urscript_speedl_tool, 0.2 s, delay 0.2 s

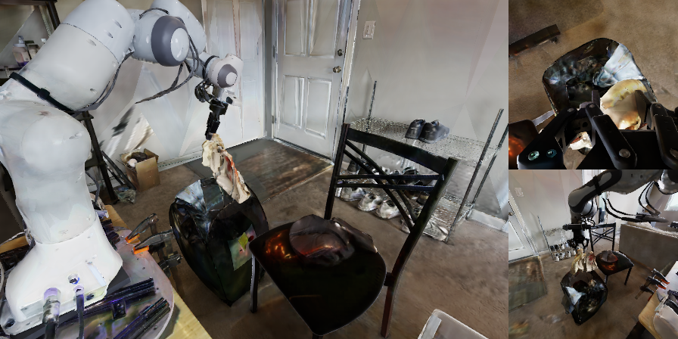R -211 388 1088, -40 91 -10, -27 -1 96, 46. Camera 483, -1 46 89, 100 2 0

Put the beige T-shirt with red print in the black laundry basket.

speedl(in_tool([-0.010, -0.005, 0.026, -0.02, 0.02, -0.06]), a=5)
rq_move(217)
